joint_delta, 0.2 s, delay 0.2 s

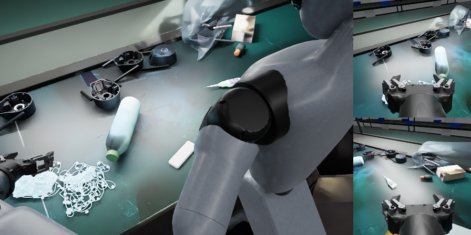R joints -125 38 107 94 42 -21 -75, 308 -557 246, 73 41 -55, 50 -87 2, 90. L joints 125 -38 -108 -94 -41 22 71, 321 562 248, 72 -40 -56, -50 -87 -1, 90. Camera -267 507 849, 59 -38 -71, -54 -84 0

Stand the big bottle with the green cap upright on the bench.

R508527464548527536571495 L503543557471482523432500
